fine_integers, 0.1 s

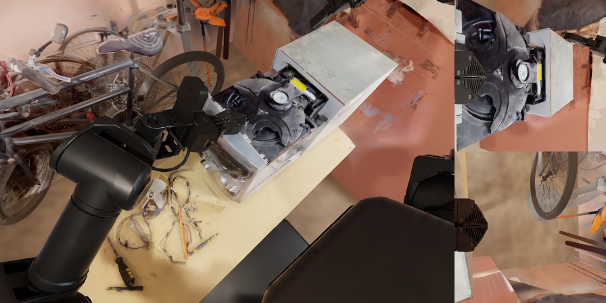R 551 -628 293, 45 -6 -89, -14 -99 0, 0. L 393 -163 335, -2 -84 -54, -100 3 -2, 0. Camera 172 54 816, 33 -26 -91, -62 -78 0
55120,-62842,29314,30235,-2093,7180,0,39317,-16340,33503,15798,-16540,8858,0

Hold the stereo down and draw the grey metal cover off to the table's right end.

54604,-63021,28849,30279,-2125,6924,0,39668,-15517,31833,16256,-16565,8514,0
